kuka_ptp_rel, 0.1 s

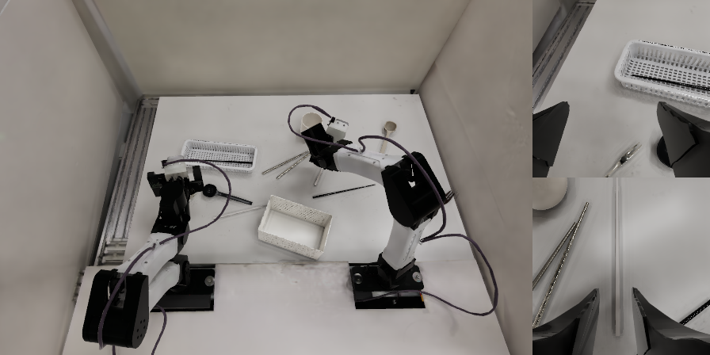R joints 30 105 66 -20 36 45, 388 -157 77, 63 -31 -71, -43 -90 2, 30. L joints -8 53 7 36 -20 1, 301 320 135, 96 22 -17, 21 -97 -8, 92. Camera -173 53 951, 49 -1 -87, -2 -100 0

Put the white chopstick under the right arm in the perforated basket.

R: PTP_REL {A1 0.08, A2 0.83, A3 -1.70, A4 2.70, A5 -0.07, A6 0.21}
R: GRIP(31.8)
